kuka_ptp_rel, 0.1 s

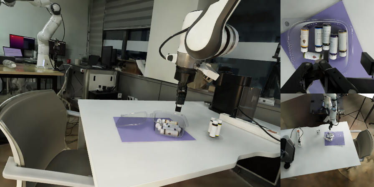R joints 1 18 3 -135 -24 163 -38, 555 46 143, 20 -9 -98, -87 43 -22, 60. Camera -5 384 302, 94 -29 -20, -26 -96 13

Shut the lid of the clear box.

PTP_REL {A1 6.53, A2 1.06, A3 -5.13, A4 0.74, A5 -10.72, A6 0.66, A7 11.71}
GRIP(59.9)
